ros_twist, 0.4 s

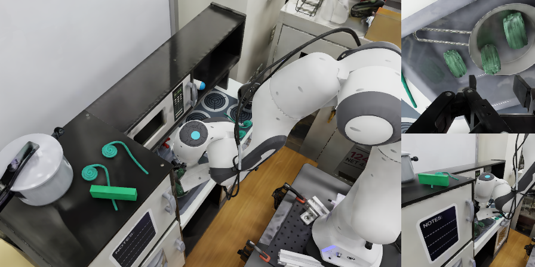R 555 84 27, 26 -16 -95, 50 87 -1, 50. Camera 215 506 964, 31 -50 -81, -85 -53 0

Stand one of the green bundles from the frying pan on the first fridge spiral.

twist: {linear: {x: 0.007, y: -0.004, z: -0.057}, angular: {x: 0.00, y: 0.00, z: 0.00}}
gripper: {position: 0.050}
